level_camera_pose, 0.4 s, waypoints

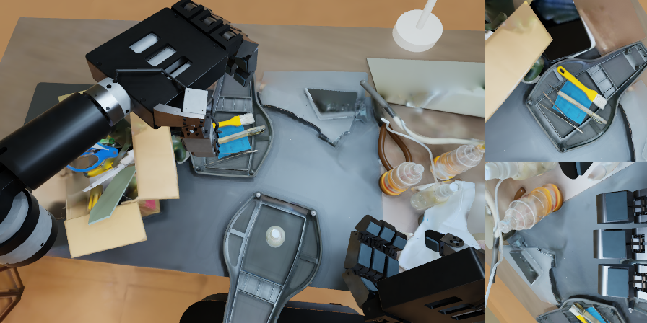R 223 512 38, 12 53 84, 96 -26 3, 27, tips -112 -69 128, -100 -101 128, -75 -117 127, -53 -137 120. L -86 418 209, -16 97 -17, -1 17 98, 114, tips -113 43 143, -159 172 128, -135 195 128, -108 213 121. Camera 613, -8 95 32, 100 8 0
R556628259512553584596474503027t500500500i500500500m500500500r500500500 L479604302484597483499517598114t500500500i500500500m500500500r500500500

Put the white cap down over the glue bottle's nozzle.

R555617251512553584596474503027t500499499 L479605302484597482498517598114
